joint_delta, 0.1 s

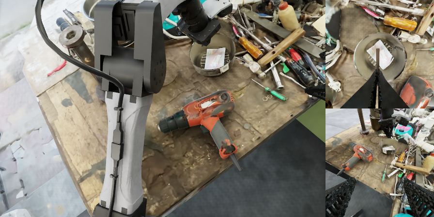R joints -10 94 46 -19 -56 -63, 335 -146 177, 37 78 -52, 90 -43 0, 94. L joints -12 142 121 -57 9 31, 508 94 103, 16 -18 -97, -70 -71 2, 4. Camera -9 41 677, 46 24 -86, 10 -97 -22

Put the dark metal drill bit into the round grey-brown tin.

R502502504495471496501 L502501497500500501496
